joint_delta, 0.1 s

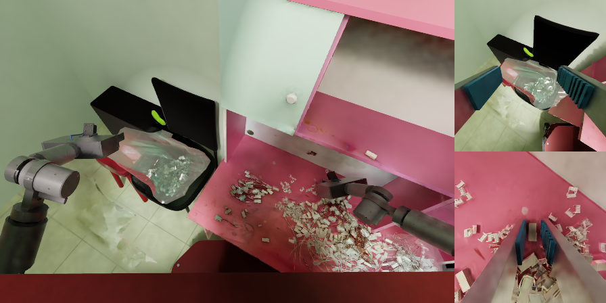R joints 120 -61 22 56 29 -26 -146, 425 -400 16, 49 11 -87, 23 -97 0, 19. L joints -87 -86 111 -127 14 77 -20, 468 373 291, 74 0 -67, 1 -100 1, 74. Torso joints 193. Base. Camera 60 -1 845, 54 -1 -84, -1 -100 0

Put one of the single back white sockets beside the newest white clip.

R500500500504499497501499 B500500500
